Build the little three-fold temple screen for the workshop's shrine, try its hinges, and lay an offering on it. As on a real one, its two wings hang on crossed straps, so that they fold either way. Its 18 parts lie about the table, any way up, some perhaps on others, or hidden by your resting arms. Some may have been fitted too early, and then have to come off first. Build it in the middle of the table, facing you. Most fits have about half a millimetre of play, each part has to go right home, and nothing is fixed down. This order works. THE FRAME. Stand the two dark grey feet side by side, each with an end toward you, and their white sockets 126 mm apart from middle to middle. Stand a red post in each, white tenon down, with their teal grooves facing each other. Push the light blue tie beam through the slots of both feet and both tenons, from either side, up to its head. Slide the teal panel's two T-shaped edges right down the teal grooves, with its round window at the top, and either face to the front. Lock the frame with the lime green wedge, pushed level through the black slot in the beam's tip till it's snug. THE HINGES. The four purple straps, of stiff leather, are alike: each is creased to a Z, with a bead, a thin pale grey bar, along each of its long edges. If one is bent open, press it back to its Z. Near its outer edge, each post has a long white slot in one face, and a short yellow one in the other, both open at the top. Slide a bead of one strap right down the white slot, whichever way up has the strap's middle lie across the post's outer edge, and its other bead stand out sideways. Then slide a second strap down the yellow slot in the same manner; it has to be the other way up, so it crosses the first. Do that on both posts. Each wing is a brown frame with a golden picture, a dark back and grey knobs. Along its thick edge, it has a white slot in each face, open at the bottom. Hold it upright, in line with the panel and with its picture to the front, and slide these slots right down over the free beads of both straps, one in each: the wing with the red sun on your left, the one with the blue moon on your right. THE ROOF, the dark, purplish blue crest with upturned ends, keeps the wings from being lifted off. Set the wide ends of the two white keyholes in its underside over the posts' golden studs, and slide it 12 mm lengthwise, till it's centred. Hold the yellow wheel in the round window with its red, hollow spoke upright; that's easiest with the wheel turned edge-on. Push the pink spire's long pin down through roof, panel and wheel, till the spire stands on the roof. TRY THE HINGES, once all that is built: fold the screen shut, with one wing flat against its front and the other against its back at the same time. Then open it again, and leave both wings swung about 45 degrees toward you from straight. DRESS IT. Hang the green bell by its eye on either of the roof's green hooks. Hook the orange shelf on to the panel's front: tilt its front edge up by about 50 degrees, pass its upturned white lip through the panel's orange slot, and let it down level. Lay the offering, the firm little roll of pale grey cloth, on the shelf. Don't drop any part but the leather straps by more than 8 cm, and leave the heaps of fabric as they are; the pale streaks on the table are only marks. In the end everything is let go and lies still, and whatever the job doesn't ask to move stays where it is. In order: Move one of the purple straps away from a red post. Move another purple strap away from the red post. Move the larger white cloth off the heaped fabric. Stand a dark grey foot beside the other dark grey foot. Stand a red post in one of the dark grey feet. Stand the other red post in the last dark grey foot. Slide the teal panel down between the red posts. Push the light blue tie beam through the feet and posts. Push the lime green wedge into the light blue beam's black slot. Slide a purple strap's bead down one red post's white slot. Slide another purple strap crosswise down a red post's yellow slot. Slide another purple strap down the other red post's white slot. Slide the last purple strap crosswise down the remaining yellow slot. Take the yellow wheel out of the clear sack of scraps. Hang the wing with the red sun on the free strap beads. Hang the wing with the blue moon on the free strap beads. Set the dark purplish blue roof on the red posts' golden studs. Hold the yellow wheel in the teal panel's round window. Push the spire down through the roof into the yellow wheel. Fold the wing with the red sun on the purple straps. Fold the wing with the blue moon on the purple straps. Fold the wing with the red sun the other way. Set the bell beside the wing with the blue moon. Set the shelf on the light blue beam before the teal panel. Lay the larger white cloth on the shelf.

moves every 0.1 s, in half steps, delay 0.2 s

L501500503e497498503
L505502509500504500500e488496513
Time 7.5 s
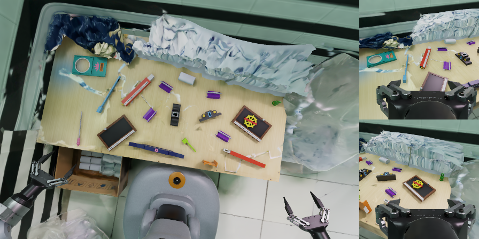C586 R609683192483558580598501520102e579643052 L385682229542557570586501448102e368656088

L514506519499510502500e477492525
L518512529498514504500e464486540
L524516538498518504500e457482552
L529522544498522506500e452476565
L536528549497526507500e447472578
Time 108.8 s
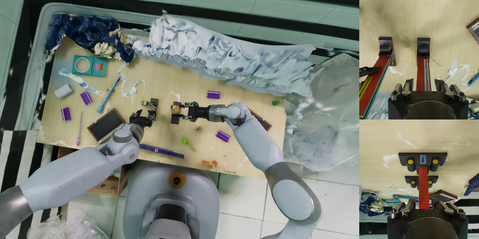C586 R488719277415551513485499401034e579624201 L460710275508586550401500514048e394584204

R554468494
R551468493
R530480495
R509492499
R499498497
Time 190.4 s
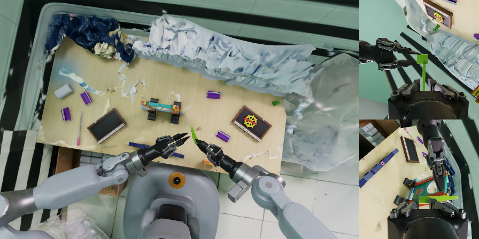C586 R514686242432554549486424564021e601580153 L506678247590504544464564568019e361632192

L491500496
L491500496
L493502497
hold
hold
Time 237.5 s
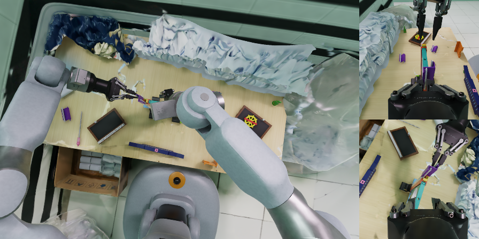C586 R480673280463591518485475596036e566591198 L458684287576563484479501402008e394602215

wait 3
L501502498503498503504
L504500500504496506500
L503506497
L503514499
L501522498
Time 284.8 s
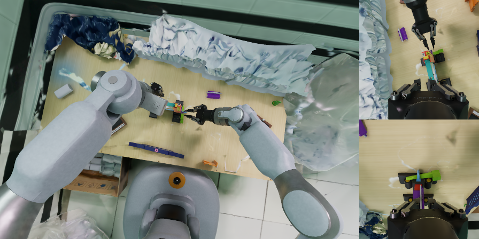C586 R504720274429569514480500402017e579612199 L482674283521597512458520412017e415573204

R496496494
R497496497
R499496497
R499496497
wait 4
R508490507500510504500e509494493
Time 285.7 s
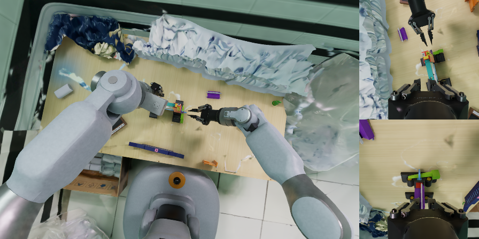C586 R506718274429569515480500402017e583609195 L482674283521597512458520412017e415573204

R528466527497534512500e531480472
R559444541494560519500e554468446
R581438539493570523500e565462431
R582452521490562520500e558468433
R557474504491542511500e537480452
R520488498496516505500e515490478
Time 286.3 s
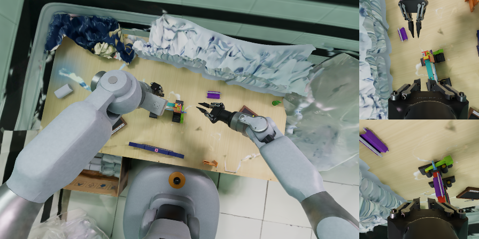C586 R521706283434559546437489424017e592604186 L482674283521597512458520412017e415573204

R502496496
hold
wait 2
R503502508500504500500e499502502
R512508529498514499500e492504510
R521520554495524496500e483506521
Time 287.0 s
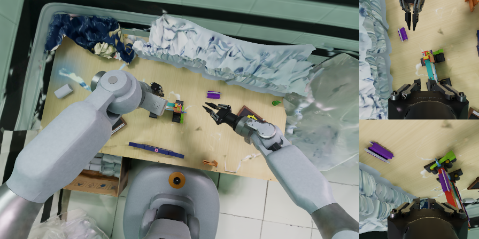C586 R524705283436559550431486429017e595602183 L482674283521597512458520412017e415573204

R528530570492534493500e475510531
R536540575489542489500e468514537
R539550570486544488500e461516542
R539558559481546488500e456520545
R537564541477546486500e454524544
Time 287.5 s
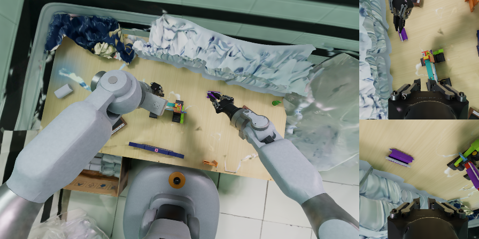C586 R534714300461568562410486458017e589605189 L482674283521597512458520412017e415573204

R533568520476542486500e452526543
R522568500474538485500e453526541
R512564486473534487500e455528536
R499554476474526489500e459526531
R496544472479520489500e464522524
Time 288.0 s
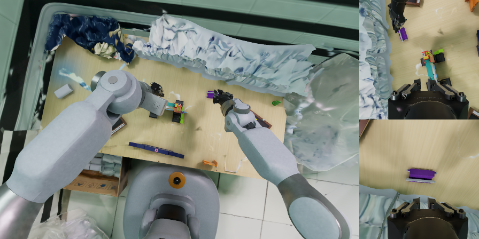C586 R543731303494585552400494499017e578610199 L482674283521597512458520412017e415573204

R495532476484514491500e473516519
R492520484491506496500e483510510
R497508497e494506504
hold
hold
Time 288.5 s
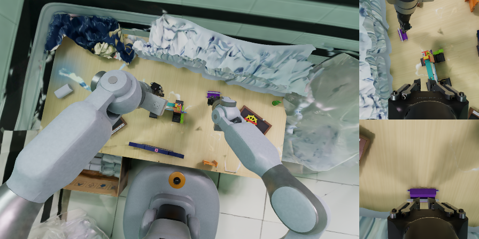C586 R542738298504591541401500510017e572613203 L482674283521597512458520412017e415573204

hold
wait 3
R498506504500500500540
R500514506500500500540
R500512504500500500540
R500504500500500500540
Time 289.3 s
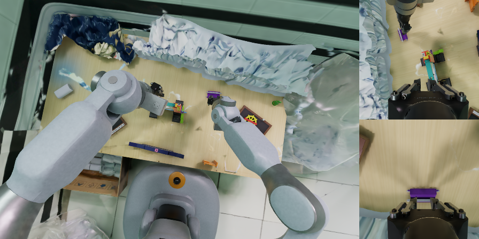C586 R542739299505591541401500510048e572615204 L482674283521597512458520412017e415573204

R500510504500500500533
R501518509500500500519
R499520508500500500506e506530502
R500512504e512524498
R499510502
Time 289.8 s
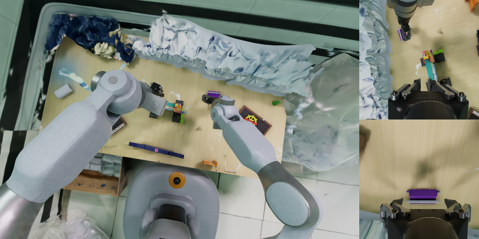C586 R542742300505591541401501510092e571617205 L482674283521597512458520412017e415573204

R503508503
R503510503
R500510504
R498510504
R498510504e507522499
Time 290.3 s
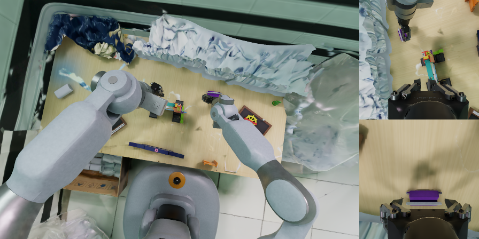C586 R543744301505591541401501511092e572621205 L482674283521597512458520412017e415573204

R499508502e510520497
R500504500499502502460
R502500501500502500460
R502500501500500500460
R500500500500500500460
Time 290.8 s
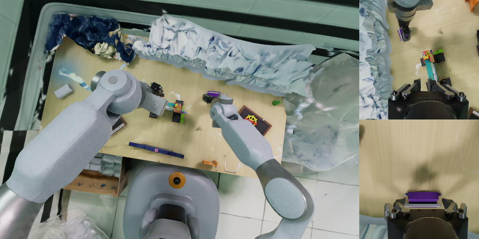C586 R543746302505591541401501511065e572624205 L482674283521597512458520412017e415573204

R500500500500500500460
R500500500500500500460
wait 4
R499488502e500490500
R497458503500496500490e499462497
R494414504502492501490e496424490
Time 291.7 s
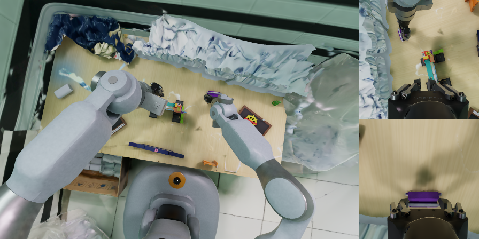C586 R543745302505591541401501511065e572620204 L482674283521597512458520412017e415573204

R497374501503490499490e491388479
R507346492502490494490e488364465
R518332477502492494490e482350448
R528326462e479344429
R541330448502500496490e477350413
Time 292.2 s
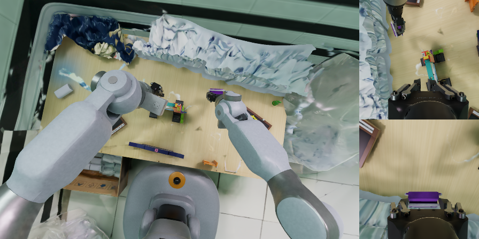C586 R542716299502591541400501504065e570597197 L482674283521597512458520412017e415573204

R545340438502506496490e475366403
R544360434502508496490e475386401
R538384438503508499490e478410407
R530414447502506501490e483434424
R518448466e489462452
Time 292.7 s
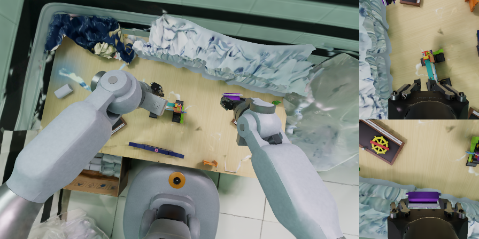C586 R552680283505591541400501509065e565568178 L482674283521597512458520412017e415573204

R508478486e496484479
R500496494
R500502496
R499500497
hold
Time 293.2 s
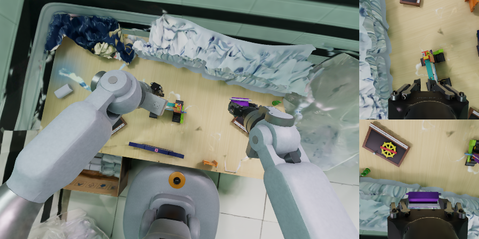C586 R554673279505591541401501510065e563561170 L482674283521597512458520412017e415573204

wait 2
R503504499e502500501
R512510498e511504500
R525518497501498498490e522510500
R537530494502494496490e532516500
R548542489502492496490e543520500
R554550485499490497490e550526499
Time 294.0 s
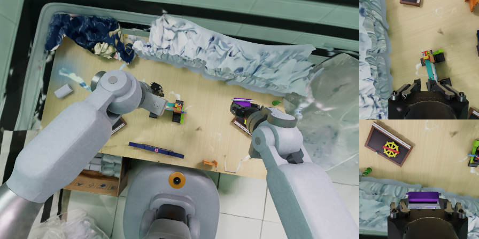C586 R559676279506590543400503507065e567563169 L482674283521597512458520412017e415573204

R556560480499488497490e556532499
R557568476499486497490e562536495
R555578466499484497490e566542492
R552582458499482497490e567544489
R543588448496480498490e567548484
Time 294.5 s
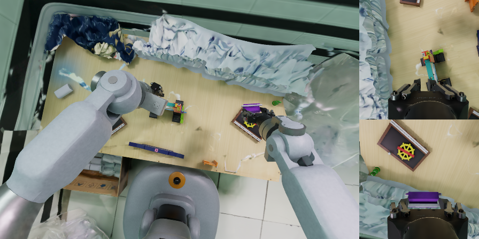C586 R573690275504590544401508494065e581570168 L482674283521597512458520412017e415573204

R537592442496478500490e566552481
R528594436495478502490e565554479
R520594428495478502490e562556475
R509592424494476504490e557556471
R501590418493474506490e553554470
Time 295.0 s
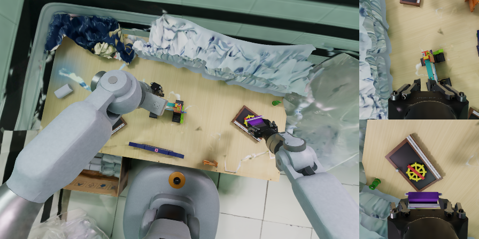C586 R582712260497591542405510472065e597583163 L482674283521597512458520412017e415573204

R496584419495476507490e547552469
R491576416495478507490e541550467
R486568419493478506490e537546468
R483558426495480507490e529540471
R483548437496484505490e523534475
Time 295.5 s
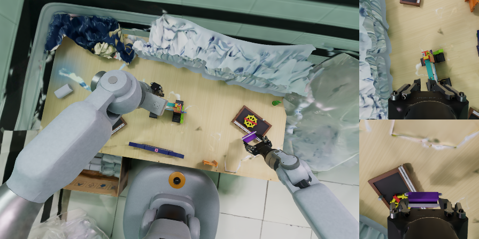C586 R581732240484592535414504449065e609595155 L482674283521597512458520412017e415573204

R485540446496488505490e519528480
R487528462498490504490e513522484
R495518476499494502490e508514490
R496508490e503506497
hold
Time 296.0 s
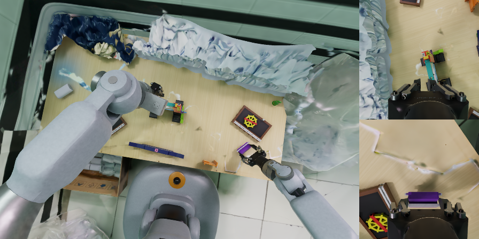C586 R578741228477592531420501440065e613601150 L482674283521597512458520412017e415573204

hold
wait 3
R498502499498500499490
R500508500
R499512502
R501512503
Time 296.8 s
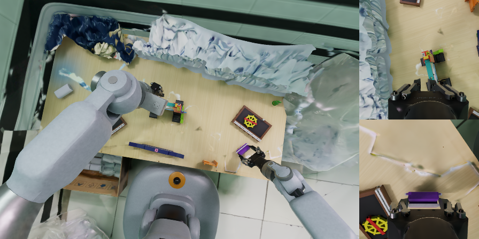C586 R578742228477592530420500440065e614602151 L482674283521597512458520412017e415573204

R501510503
R503510503
R504510502
R504508502
R503506503
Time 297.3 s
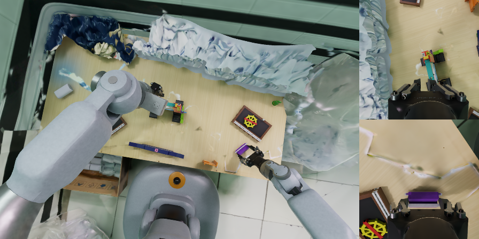C586 R578744228477592530420500440065e613604152 L482674283521597512458520412017e415573204

R503504503
R503502503
R503504503
R503502503
hold
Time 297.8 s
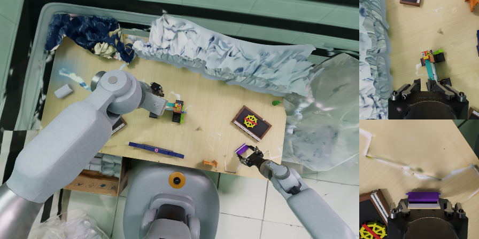C586 R578746228477592530420500440065e613604153 L482674283521597512458520412017e415573204

hold
hold
R502500501500500500528
R498500499500500500528
R499498497500500500524
R499496497500500500507
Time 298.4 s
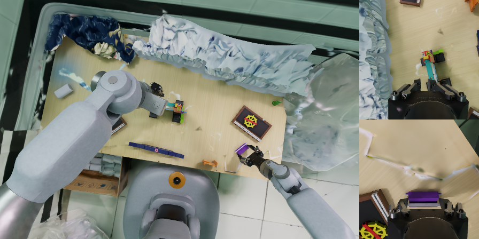C586 R578746228477592530420500440085e614604152 L482674283521597512458520412017e415573204

R507466488
R514438477
R509454489
R502482501
R497500497
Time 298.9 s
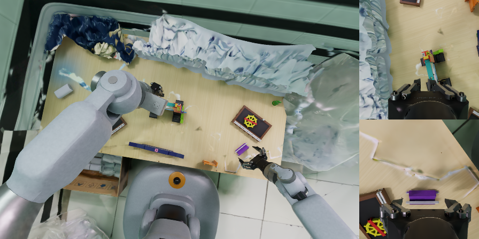C586 R580738226477592531420500440092e614601147 L482674283521597512458520412017e415573204

R497500497
R497500497
R497500497
R499500497
R499500497
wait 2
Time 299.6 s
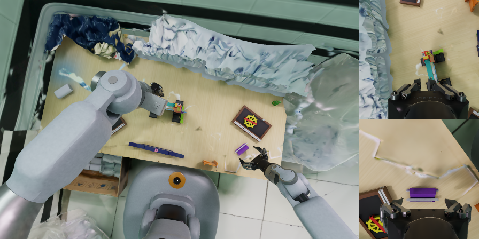C586 R580737225477592530420500440092e613598146 L482674283521597512458520412017e415573204

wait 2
R496482505498492499500e494486504
R487440510497476497500e477454508
R490406515496464490500e465428507
R498416514496472488500e467438502
R502458512500490494500e483470500
R503490503
R501500498
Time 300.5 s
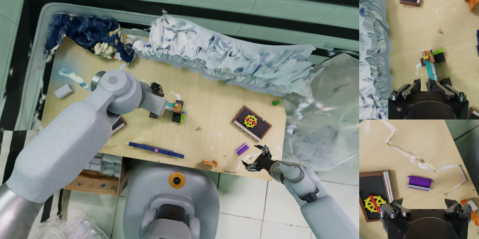C586 R577723226477595522434501425092e609589147 L482674283521597512458520412017e415573204

hold
hold
R501500503499494497500e496496509
R505506504495480491500e483490536
R512514507489460485500e464484572
R514522508480442479500e446486606
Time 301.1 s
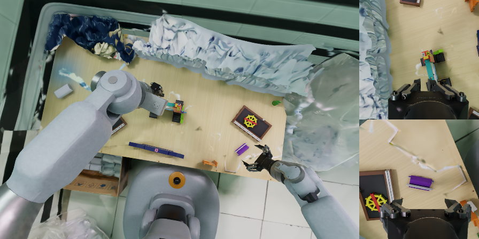C586 R578723226478596519439502421092e605588152 L482674283521597512458520412017e415573204

R512532507470428473500e429498631
R504538506461418469500e413518646
R495542507455412467500e400540651
R486544514453412468500e389560645
R475542520453416468500e384578630
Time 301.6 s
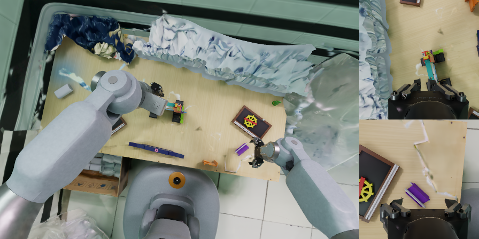C586 R581730225503598481502481402092e588590180 L482674283521597512458520412017e415573204

R467536528456424469500e388586606
R457530530465436475500e400582580
R460524529476452479500e422568554
R471516518486472488500e453544531
R484510508494490498500e482520512
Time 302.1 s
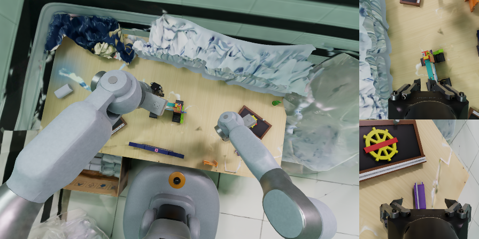C586 R575737231547581464547443433092e564605204 L482674283521597512458520412017e415573204

R497504503
hold
hold
hold
R504506500500500500460
R509514495500500500460
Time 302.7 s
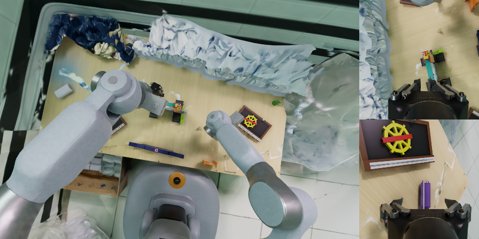C586 R572738231550579465549441437092e559610207 L482674283521597512458520412017e415573204

R507510494500500500460
R503504497500502500460e490498503
R506510496500500500467e488500504
R513514495501498498481
R512514492499500497494
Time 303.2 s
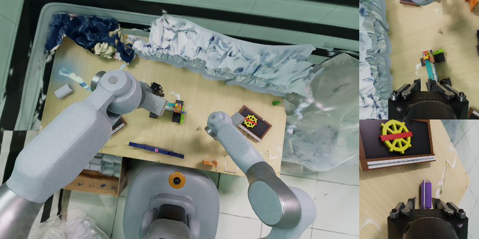C586 R574741231549580465549441436023e559610208 L482674283521597512458520412017e415573204

R506510491
R506508496
R506506496
R506508496
R506508496
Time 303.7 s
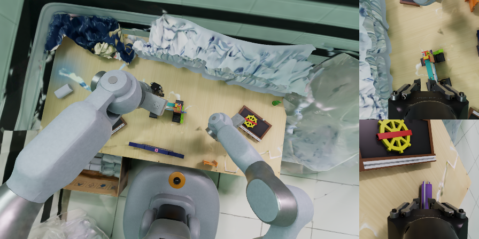C586 R575743229550579464549440436018e559612208 L482674283521597512458520412017e415573204

R507510494
R507510494
R506506496
R503502497500500500483
R501502498500500500483
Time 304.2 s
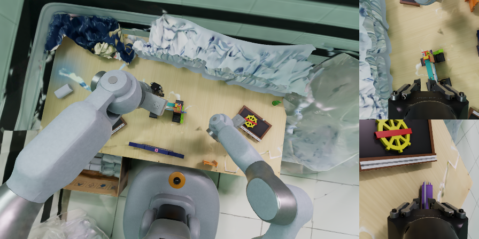C586 R577745229550579464549440436018e559612208 L482674283521597512458520412017e415573204

R501500498500500500491
R502500501500500500493
R500500500500500500493
R500500500500500500493
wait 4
R493476508e494484498
R477418525e480444490
R457350543e463398479
